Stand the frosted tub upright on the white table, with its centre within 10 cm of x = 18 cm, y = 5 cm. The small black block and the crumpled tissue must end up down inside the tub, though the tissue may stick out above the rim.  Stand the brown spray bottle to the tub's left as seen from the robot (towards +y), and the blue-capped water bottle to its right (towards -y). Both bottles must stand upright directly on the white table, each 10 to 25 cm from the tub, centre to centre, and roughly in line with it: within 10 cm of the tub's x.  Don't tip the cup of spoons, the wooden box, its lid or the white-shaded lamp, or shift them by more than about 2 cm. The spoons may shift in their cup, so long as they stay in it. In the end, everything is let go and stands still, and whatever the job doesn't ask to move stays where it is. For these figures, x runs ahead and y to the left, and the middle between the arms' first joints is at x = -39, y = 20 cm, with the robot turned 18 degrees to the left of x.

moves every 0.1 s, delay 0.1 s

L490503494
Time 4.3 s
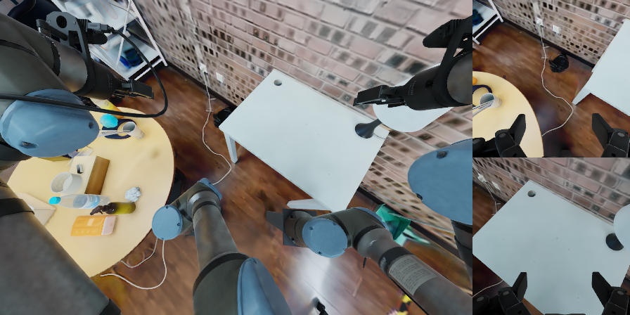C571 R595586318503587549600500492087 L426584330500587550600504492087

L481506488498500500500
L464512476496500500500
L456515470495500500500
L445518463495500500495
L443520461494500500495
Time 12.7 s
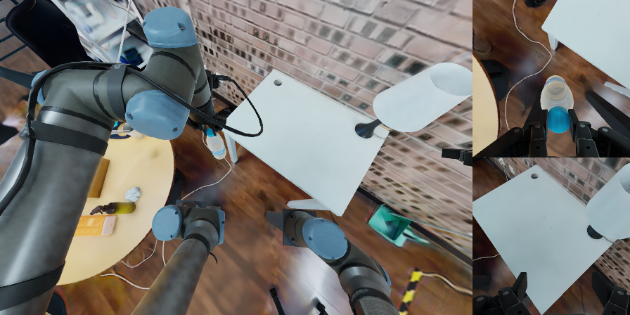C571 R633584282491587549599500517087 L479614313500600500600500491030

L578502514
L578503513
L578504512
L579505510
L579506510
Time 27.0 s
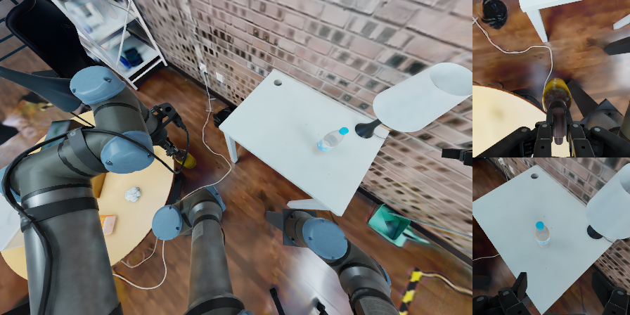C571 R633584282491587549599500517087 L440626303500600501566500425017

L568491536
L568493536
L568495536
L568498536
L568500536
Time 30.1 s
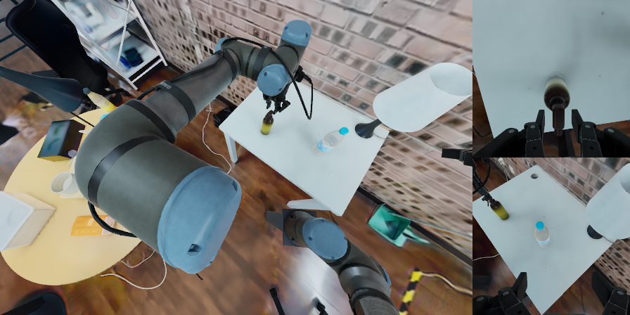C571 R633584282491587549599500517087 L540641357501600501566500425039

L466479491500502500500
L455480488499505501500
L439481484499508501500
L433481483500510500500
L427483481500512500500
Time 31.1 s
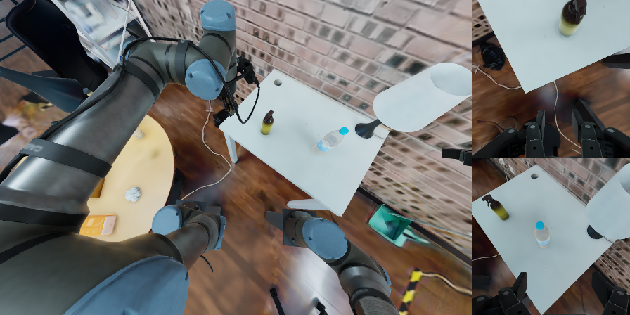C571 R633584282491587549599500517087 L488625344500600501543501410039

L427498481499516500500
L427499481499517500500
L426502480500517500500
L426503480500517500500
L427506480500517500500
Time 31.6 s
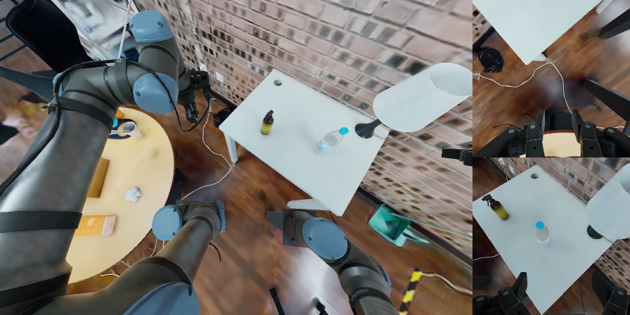C571 R633584282491587549599500517087 L454624335500600500518500402039

L428507481500518500500
L428510480500518500496
L427510481500518500500
L427511480500518500495
L428512480500518499500
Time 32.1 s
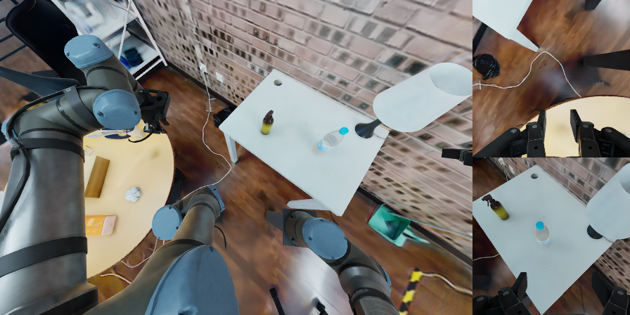C571 R633584282491587549599500517087 L420628326500600500489500401036

L428513480500518499500
L428514481500518500500
L428515481500518500500
L428515481500518500500
L428514480500518500500
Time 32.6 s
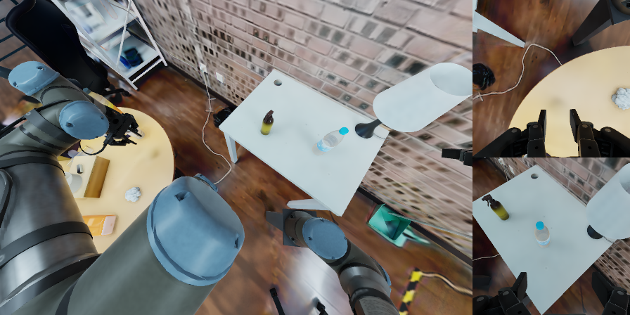C571 R633584282491587549599500517087 L387634317500600500461500408035

L427513481500518500500
L427513481500517500500
L427513482500517500500
L427512483500516500500
L426511483500516500500
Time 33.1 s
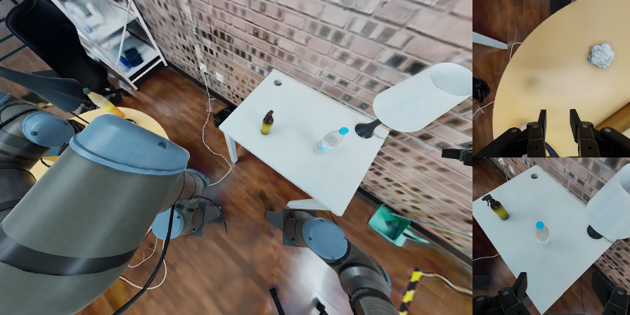C571 R633584282491587549599500517087 L354639308500600500437500423035

L426511484500515499500
L426511485500515500500
L426512487500514500500
L425512488500514500500
L425513491500513499500
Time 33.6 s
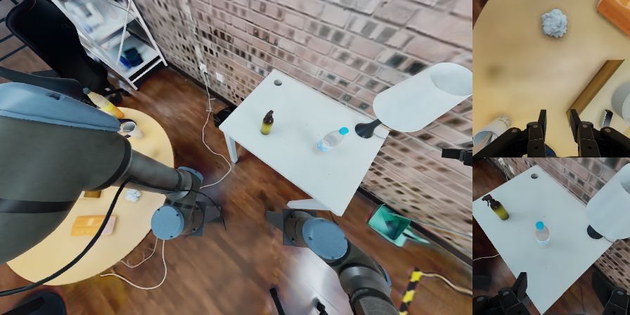C571 R633584282491587549599500517087 L320644301500600500420500440035

L426514493500512499500
L436514496500510499500
L443513497500508500500
L461510500500505500500
L472508500500503500500
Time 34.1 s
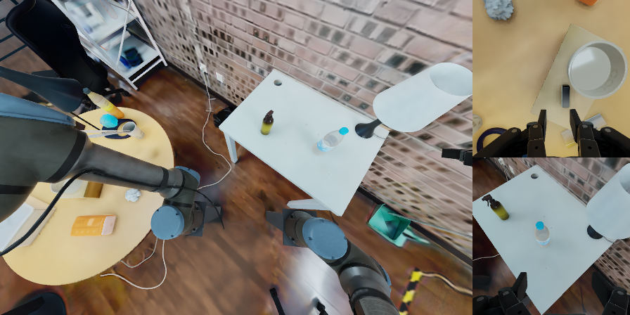C571 R633584282491587549599500517087 L289649298500600500411500454035

L489505500
L495503499
L501502500
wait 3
L502513499500502499500
L504525499500503499500
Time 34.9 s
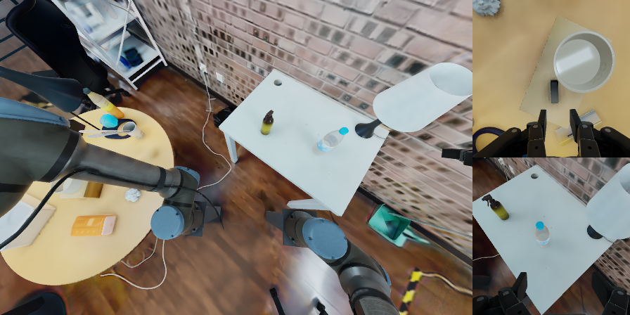C571 R633584282491587549599500517087 L284651298500600500410500456035

L503536499500504500500
L502538499
L501536499
L500532499
L499525500
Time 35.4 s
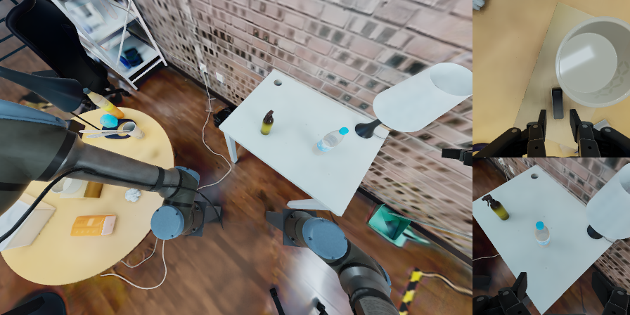C571 R633584282491587549599500517087 L286666298500600500409500459035

L499521500
L500512500500500500472
L500506500500500500472
L500501500500500500472
L500500500500500500488
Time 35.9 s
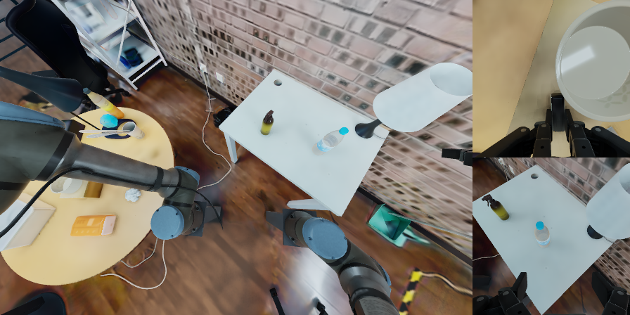C571 R633584282491587549599500517087 L286673298500600500409500459018

L500500500500500500488
L500500500500500500488
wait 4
L500493501
L500486501
L500472503
L500463504
L501462504
L501468503
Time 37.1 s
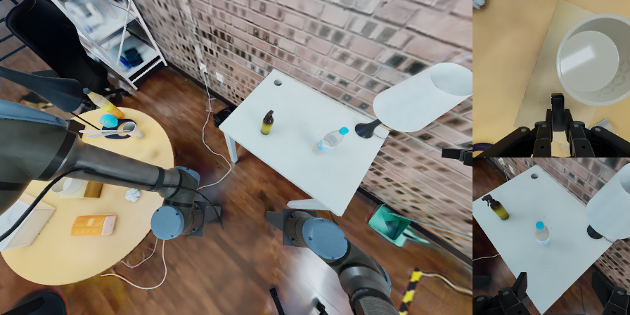C571 R633584282491587549599500517087 L286664299501600500409501459018

L500481502
L500491501
L500498500
L500498500
L500498500
L500498500
L500498500
hold
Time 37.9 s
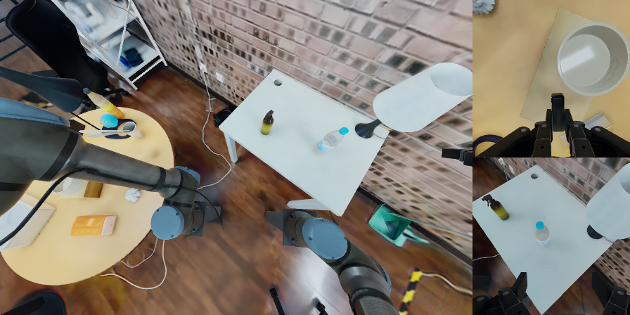C571 R633584282491587549599500517087 L286658299501600500409500459018

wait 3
L498493492500493500490
L497487484500485500490
L494487472500473500490
L493492466500467500490
L492503463500468500490
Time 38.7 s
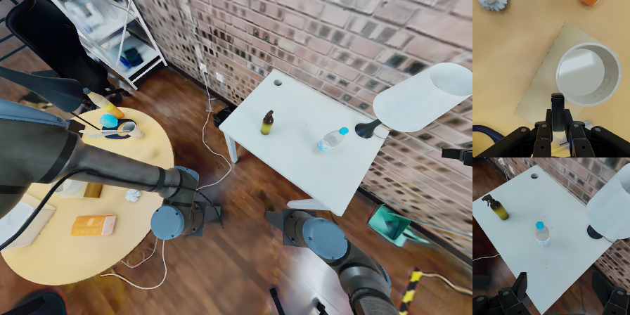C571 R633584282491587549599500517087 L285654293500600500420500440018

L493510464500473500490
L495518474500485500490
L497522484500494500490
L498527495
L499529498
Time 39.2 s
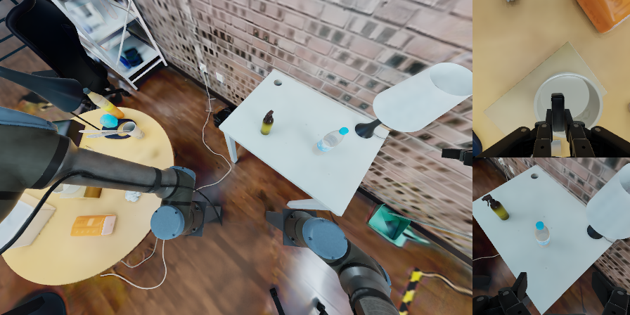C571 R633584282491587549599500517087 L283659281500600500441500419018

L500526499
L500523499
L500514499500500500514
L499507500500500500508
L500502500500500500508
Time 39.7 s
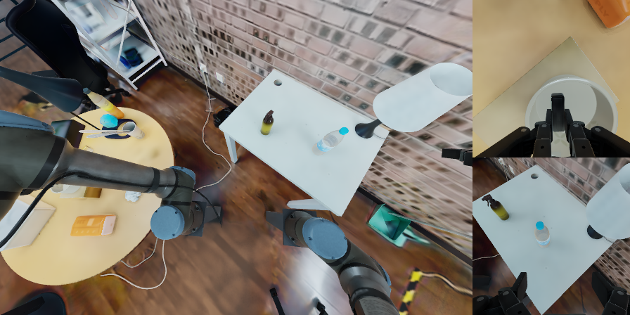C571 R633584282491587549599500517087 L283668281500600500441500419022

hold
hold
hold
hold
L500488500
L500475500
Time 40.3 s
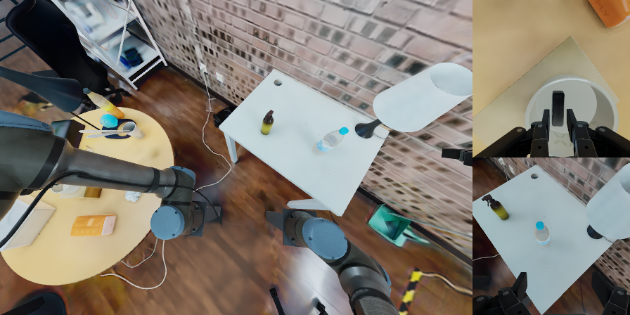C571 R633584282491587549599500517087 L282668281500600500441500419026

L503461499
L505458498
L521461493
L534466489500501500500
L553479483500503500513
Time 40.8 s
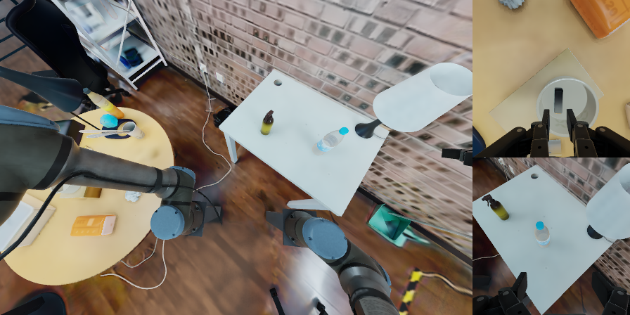C571 R633584282491587549599500517087 L287653279500600500441500419026

L560488481500504500513
L567506479500505500540
L568517480500505500529
L568531481500506500540
L566535483500506501533
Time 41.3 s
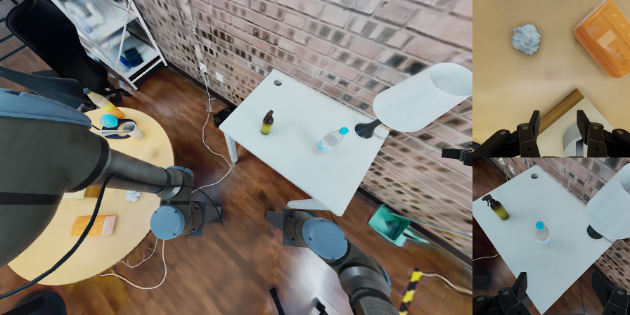C571 R633584282491587549599500517087 L316654271501600500436501424060

L564539486500506501520
L564539488500506500508
L556536491500505500500
L548533493500504500500
L532523496
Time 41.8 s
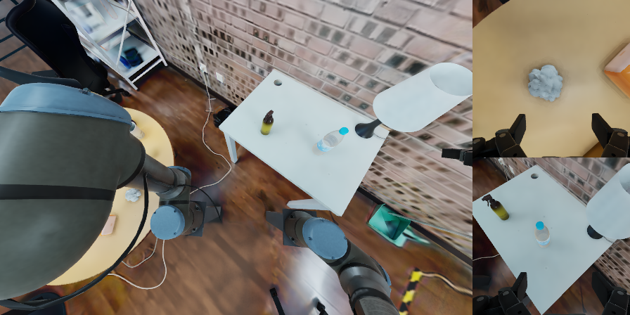C571 R633584282491587549599500517087 L344671265501600500429501430086

L522516497
L509506498
L504502499
hold
hold
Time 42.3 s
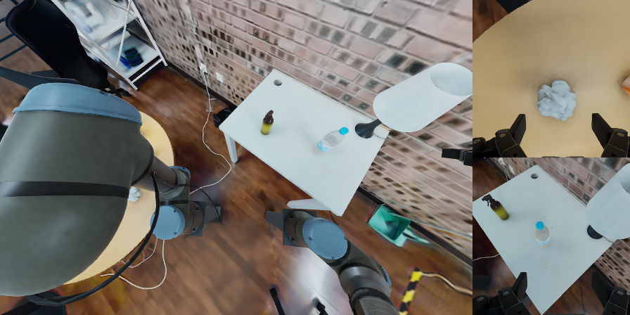C571 R633584282491587549599500517087 L352677264501600500428501430086

hold
L499512501
L499525502500499500500
L499536502
L500537502
L500532501
L501526501
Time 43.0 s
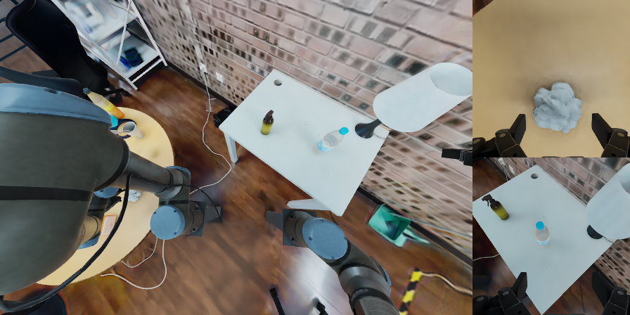C571 R633584282491587549599500517087 L351689265501600500429500430086

L501518500
L501516500
L500509500500499500480
L500504500500499500480
L500500500500499500481
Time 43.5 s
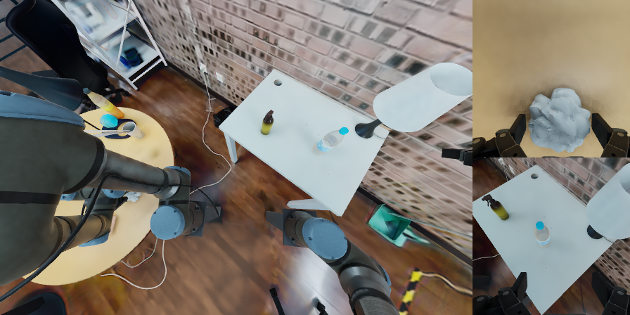C571 R633584282491587549599500517087 L352696265501600500429501430079

hold
hold
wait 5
L500494500
L500488500
L499476500
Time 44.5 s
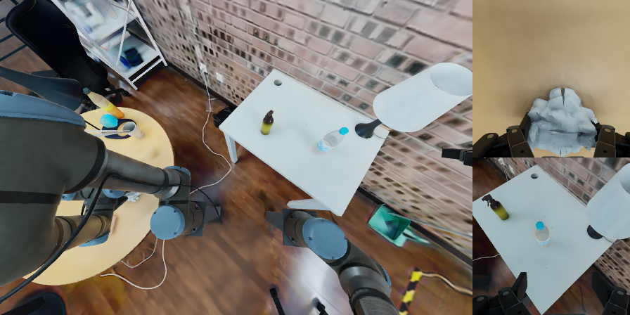C571 R633584282491587549599500517087 L352695265501600500429501429071

L499469500
L499468500
L499473500
L499485500
L499494500
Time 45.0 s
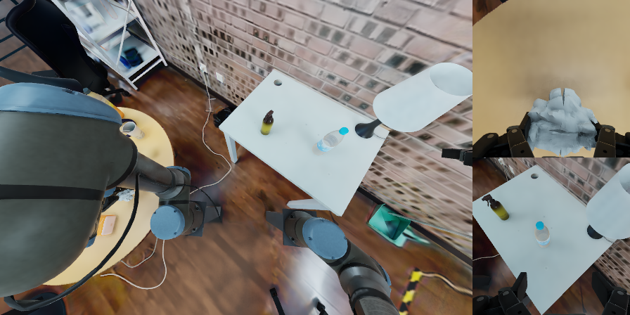C571 R633584282491587549599500517087 L352683265501600500429501429070

hold
hold
L491492501
L483484503500498500490
L469469507500495500490
L462461510500492500490
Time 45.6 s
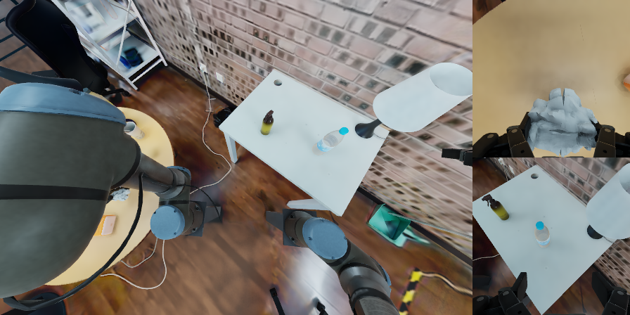C571 R633584282491587549599500517087 L348679265501600500431500428070

L449455512500489500490
L443457513500488500490
L438458514500486500490
L439459515500486500490
L438465516500486500490
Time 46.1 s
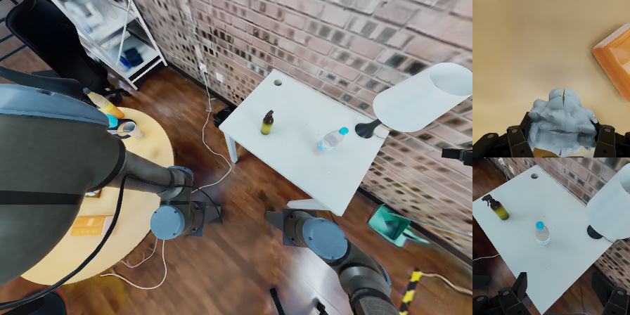C571 R633584282491587549599500517087 L323659271500600500445500417070

L437471516500488500490
L434488514500489500490
L432499511500490499490
L441513507500493499490
L451517504500495499490
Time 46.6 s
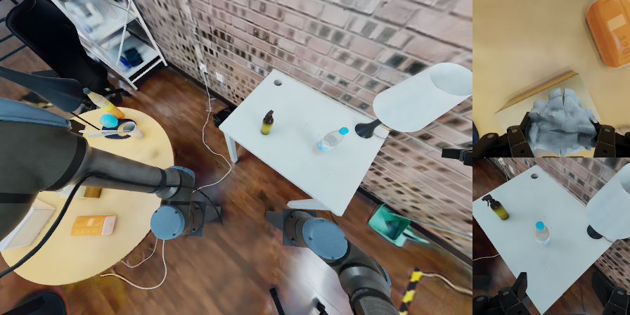C571 R633584282491587549599500517087 L293651277500600500461500408070

L471522501
L482521501
L494520500
L498519500
L500512500500500500514
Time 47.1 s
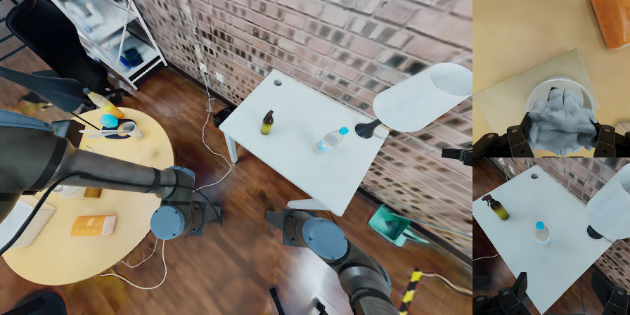C571 R633584282491587549599500517087 L282660278501600500464501407070

L500505500500500500513
L500500500500500500513
L500500500500500500505
L500493500
L500486500
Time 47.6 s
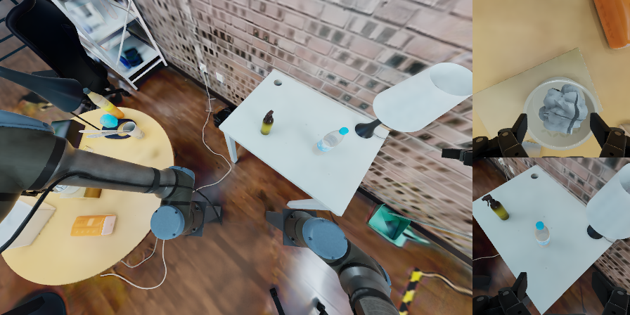C571 R633584282491587549599500517087 L282662278501600500464501407083

L500473500
L499466500
L499468500
L500476500
L500487500
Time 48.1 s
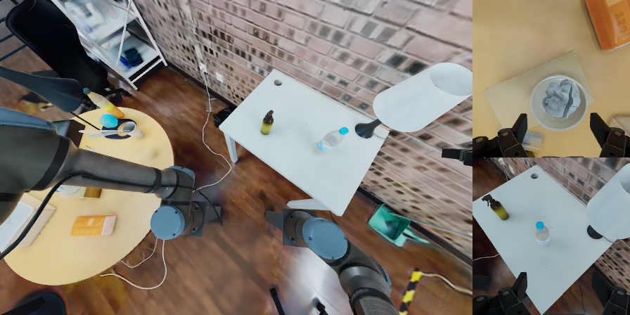C571 R633584282491587549599500517087 L282651278501600500464501407083

L500494500
hold
hold
hold
L504504508500501500472
L507508516500501500472
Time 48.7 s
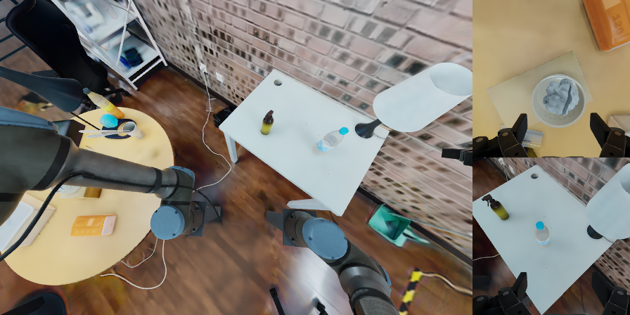C571 R633584282491587549599500517087 L282649278501600500464501407083

L511516527500501501460
L512520531500501501460
L510526525500501500466
L506527516500501499477
L503524506500500500494
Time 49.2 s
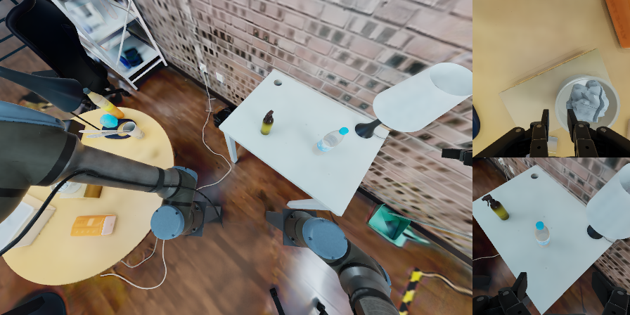C571 R633584282491587549599500517087 L286657289500600500463500407024

L502519504
L500515501
L500514501
L499509498500501500490
L499504497500501500490
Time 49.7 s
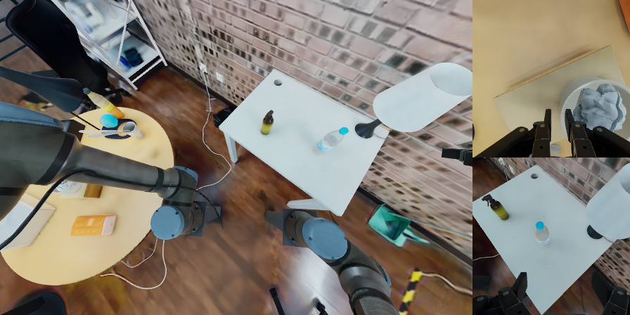C571 R633584282491587549599500517087 L287664290500600500463500407021

L498501496500500500478
L499501497500500499487
L499501498500500499488
hold
L500492500
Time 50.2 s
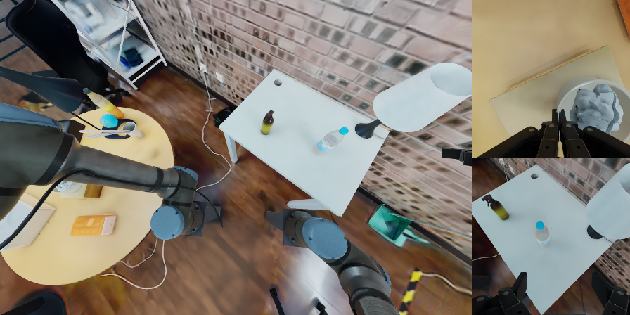C571 R633584282491587549599500517087 L287665289501600500462501407004

L500483500
L500473500
L499470500
L499479500
L499491500
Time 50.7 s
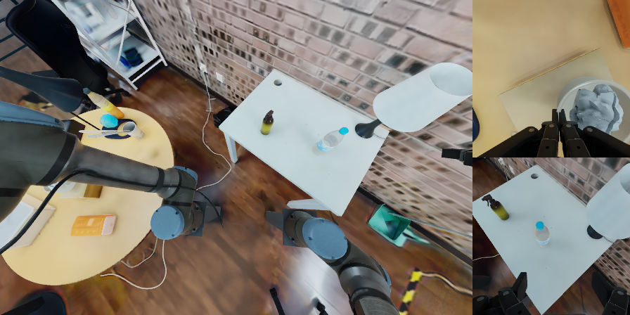C571 R633584282491587549599500517087 L287656289501600500462501407004

hold
hold
L512495501
L524492502
L545488504500499501496
L556486506
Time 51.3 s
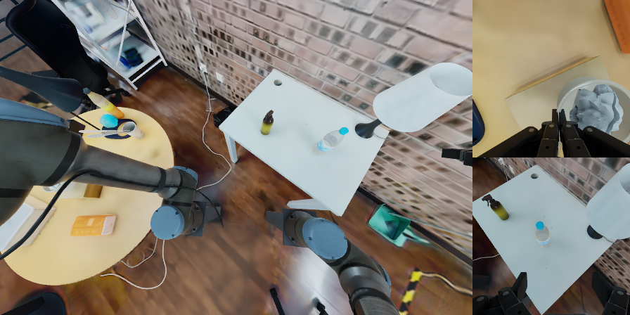C571 R633584282491587549599500517087 L292654289501600500462501407004

L569486509500498501496
L573488511
L576491511
L576492511500499500496
L576495510
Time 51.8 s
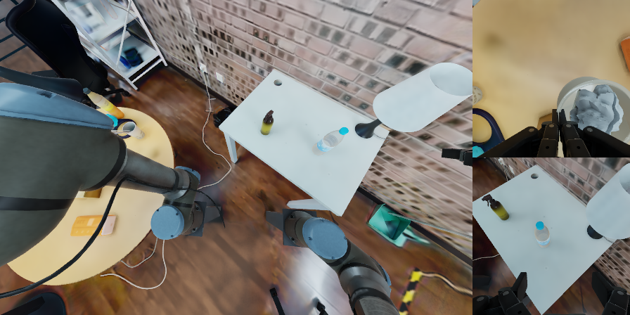C571 R633584282491587549599500517087 L324648293500600500464500407004

L578497510500498500496
L578497508500498500496
L578497507
L577497506500498500496
L578497506
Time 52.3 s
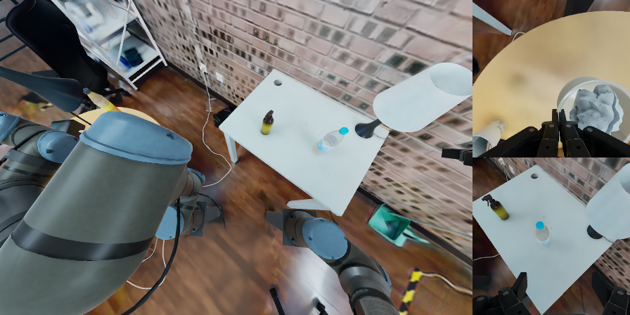C571 R633584282491587549599500517087 L360647298501600501467501406004

L578497505500497500496
L578496504
L577496504499498500496
L577495504499498500496
L578495503
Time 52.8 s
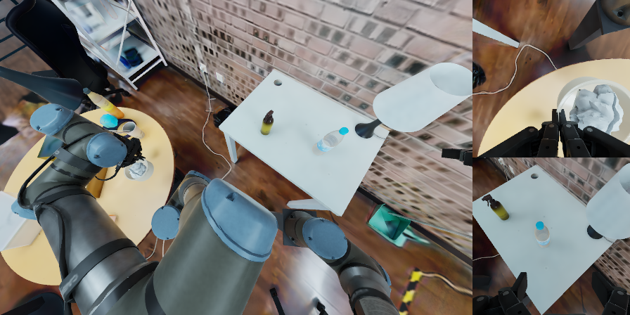C571 R633584282491587549599500517087 L395645300500600500470500405004

L578494503500498500496
L578494503500498500496
L577494504
L578494504500498500496
L577493505500498500496
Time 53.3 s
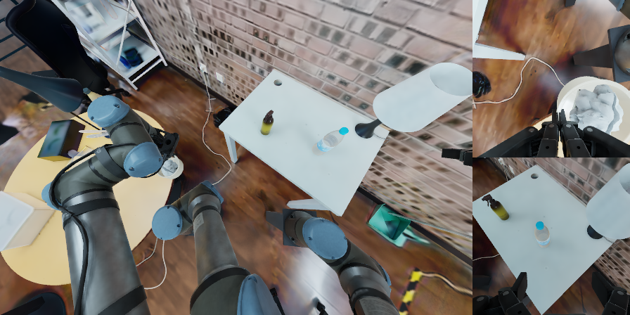C571 R633584282491587549599500517087 L431642302500600500474500404004

L577494506500497500496
L577494507
L577495509500498500496
L577496510500498500496
L576498512500497500496
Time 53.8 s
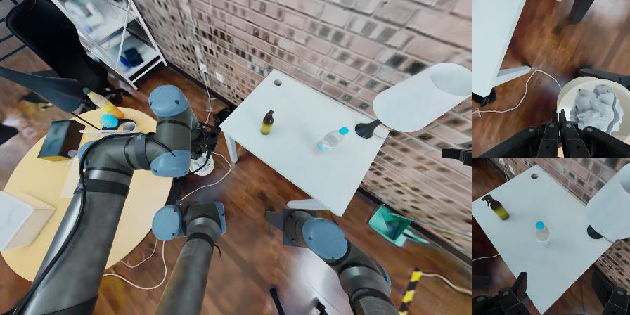C571 R633584282491587549599500517087 L467640305500600500477500403004

L576499513
L576501516500498500496
L576502517
L576505520500498500496
L575507521500498500496
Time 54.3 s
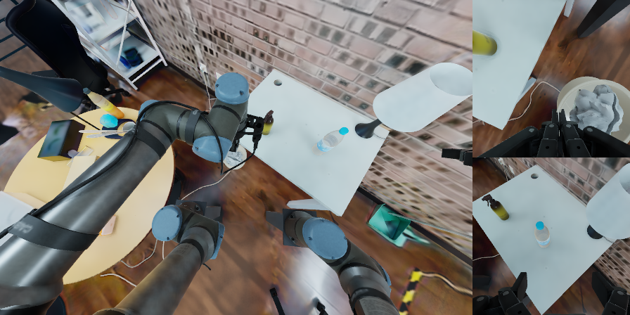C571 R633584282491587549599500517087 L502640312501600500480500402004

L573511524500497500496
L572513525
L571517529500498500496
L570519530
L567524533500498500496
